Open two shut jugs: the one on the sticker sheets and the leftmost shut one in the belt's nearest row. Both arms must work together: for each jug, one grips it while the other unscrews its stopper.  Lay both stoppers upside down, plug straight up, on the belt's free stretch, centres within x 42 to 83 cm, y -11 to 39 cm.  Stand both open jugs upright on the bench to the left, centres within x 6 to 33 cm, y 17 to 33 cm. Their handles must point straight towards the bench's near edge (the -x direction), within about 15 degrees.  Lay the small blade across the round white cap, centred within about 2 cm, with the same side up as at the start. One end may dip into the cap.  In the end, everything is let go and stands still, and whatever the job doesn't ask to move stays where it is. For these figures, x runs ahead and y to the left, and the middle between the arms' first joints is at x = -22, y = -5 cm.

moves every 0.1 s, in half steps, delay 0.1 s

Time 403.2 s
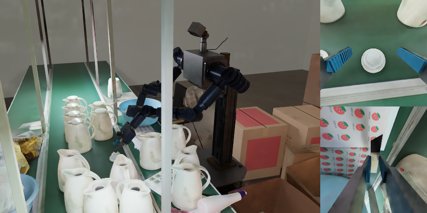C520 R453717725469595497427474437016e499655792 L431713639436575485478500597092e548653629

R468478448492438527500e483510541
R480476448494434528500e483510543
R492476450496434528500e485510543
R507476451497434531500e486510544
R519476452499432533500e486508546
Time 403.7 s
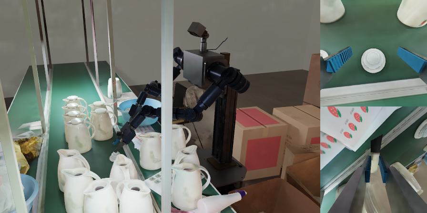C520 R447710711457584467487458410016e495658803 L431713639436575485478500597092e548653629

R533478456499432533500e488506547
R546478461499434533500e490506547
R557480465499436533500e491506543
R566482470499438533500e493504544
R574484477497440533500e493504542
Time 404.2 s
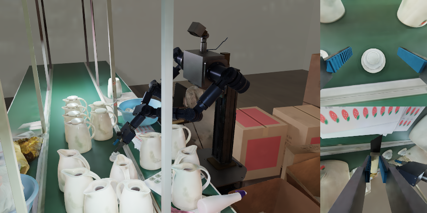C520 R459704699463569438557464426016e492660815 L431713639436575485478500597092e548653629

R579486486496444530500e495502543
R582486491496448528500e495502538
R582486495494450528500e497500537
R580486501493456525500e498500535
R576488506493460521500e499500532
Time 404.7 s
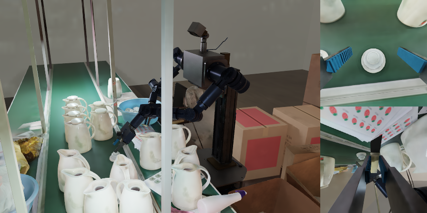C520 R482699695482558420593484467016e491660826 L431713639436575485478500597092e548653629

R572488507493464519500e498500529
R562488510492470516500e500498523
R554490511493476514500e499500521
R542492508494482511500e499500515
R530494506497486508500e500500511
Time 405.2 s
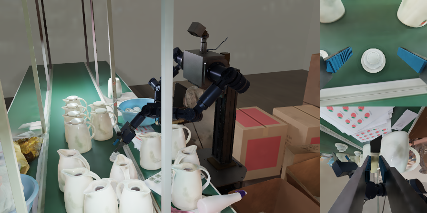C520 R499696697498550414600499497016e490660833 L431713639436575485478500597092e548653629

R516498503499492504500e501500504
R506500500e499500502
hold
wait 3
L502496505501500498500e497498501
L508488520499506491500e490488505
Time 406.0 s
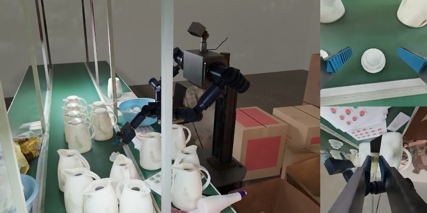C520 R503695698501549413600502503016e490660834 L432713639436575485478500597092e547652629

L517474542500514483500e481474512
L527462567502520475500e472464518
L542452589503530469500e469454523
L559440608501542467500e468448525
L576434621502550465500e468444525
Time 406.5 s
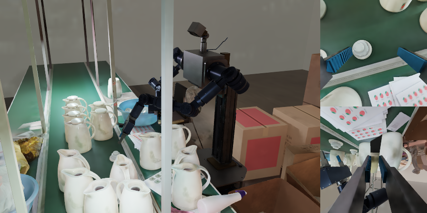C520 R503695698501549413600502503016e490660834 L440704656452588497500503600092e542644633

L587428620503556467500e472444526
L591426609504558472500e477450522
L589432589502554475500e482454521
L572446566502544484500e488466517
L544468537501526490500e493480508
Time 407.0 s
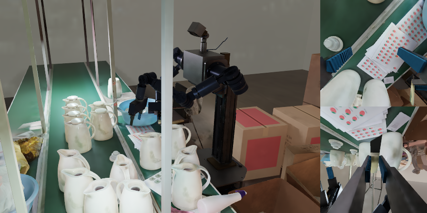C520 R503695698501549413600502503016e490660834 L463686684482597516550495587092e535631639

L515488512501508496500e497492503
hold
hold
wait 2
L509500503498508499500e500504500
L536496513496528501500e503512499
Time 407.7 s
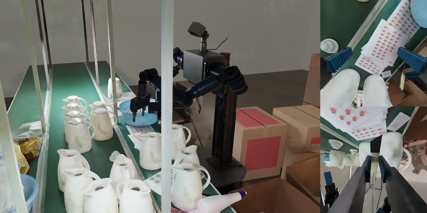C520 R503695698501549413600502503016e490660834 L467683687486597518557493582092e535629640

L567492522494550500500e508522496
L592492522490568499500e509528499
L605490516487578500500e511530498
L608492507487580500500e511532498
L598494499489574500500e511530498
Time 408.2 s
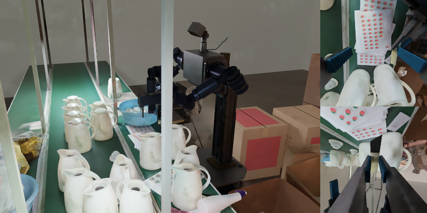C520 R503695698501549413600502503016e490660834 L489680692495599515593499536092e537635639

L577496493492558499500e509524499
L545498493494534500500e506514500
L516498497498512499500e503506499
hold
hold
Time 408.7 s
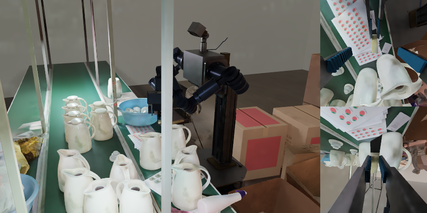C520 R503695698501549413600502503016e490660834 L503679691500599510600500499092e539640639

hold
hold
L499510502500500500460
L499520502500500500460
L501520503500502500472
L499518502500502500489
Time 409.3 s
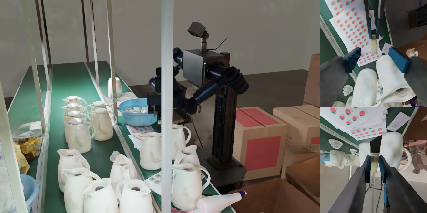C520 R503695698501549413600502503016e490660834 L503681691501599510600499499053e539641639

L500516500501500498495
L500514500
L499514502
L499512502e509516512
L500510500e508516513
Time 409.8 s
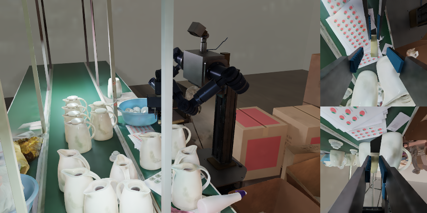C520 R503695698501549413600502503016e490660834 L503685691502599510600499498046e540643639

L501508503
L499508502
L499508502
L500508500
L500506500
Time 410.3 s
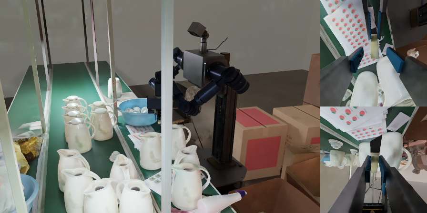C520 R503695698501549413600502503016e490660834 L503688692502599510600498499046e541645640

L500506500
L500506500e507510511
L500504500e506510513
L501504503
L499506502
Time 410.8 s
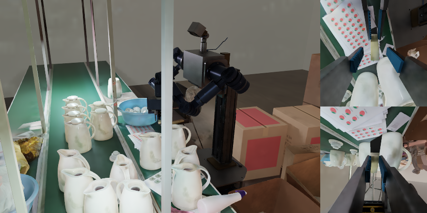C520 R503695698501549413600502503016e490660834 L503689692502599510600499499046e542647641

L500504500
L500504500
L500506500
L499504502
L499504502
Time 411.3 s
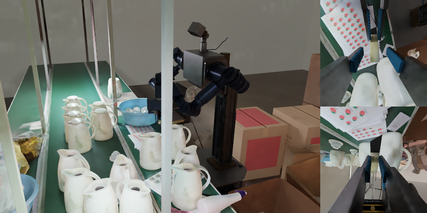C520 R503695698501549413600502503016e490660834 L503690692502599510600498499046e543648641

L500504500
L500504500
L500502500500502500460e505508510
L500500500500502500460e503506510
L500500500500500500473
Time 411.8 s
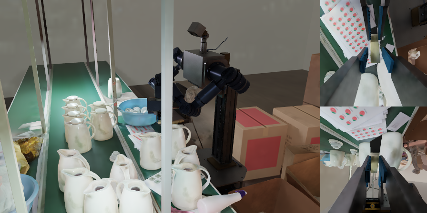C520 R503695698501549413600502503016e490660834 L503691692502599510600499498022e543649642

L500500500500500500485
L499500502500500500485
L500500500500500500485
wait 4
R500500500500500500534
R499500502500500500534
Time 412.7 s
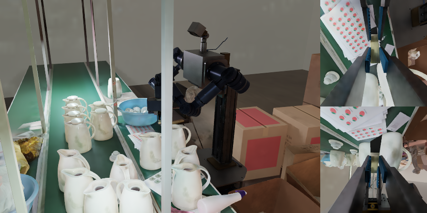C520 R503695698501549413600502502024e490660834 L503691692502599510600499498016e544649642

R500500500500500500518
hold
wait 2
R499494510 L499496496
R500490519 L499492491
R499490521 L500490489
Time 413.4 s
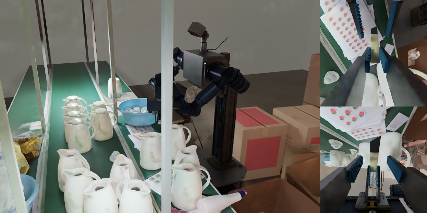C520 R503695699502549413600502503049e490660835 L503691692502599510600498498016e543649642

R498490518 L500492489
R499496510 L499496496
R499492508 L500488494
R500486513 L501480485
R500484513 L500478483
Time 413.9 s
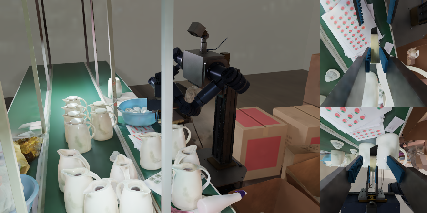C520 R504693703502549413600502503049e489659839 L503688689502599510600498498016e543648641

R500484513 L499478485
R500484513 L499478485
R497484514 L499476485e489480477
R499492510 L499484491e491480478
R499498502 L499496496
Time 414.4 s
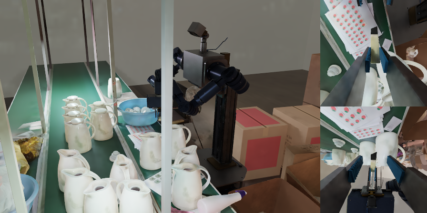C520 R503688706502549413600502503049e488657842 L503682685502599510600498498016e541645638

hold
hold
hold
L496498501499498502490e499500502
L488496498500492506490e501504503
L477492494500484511490e503508503
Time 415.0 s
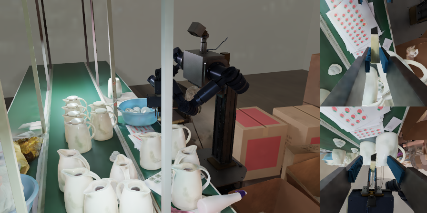C520 R503688707502550413600502503049e488656842 L503681684501600510600500499016e541644637

L467488490498476516490e506510506
L460480488499468521490e507512509
L453472483502462524490e509516512
L450466480505456527490e510520512
L450458474508452531490e512520513
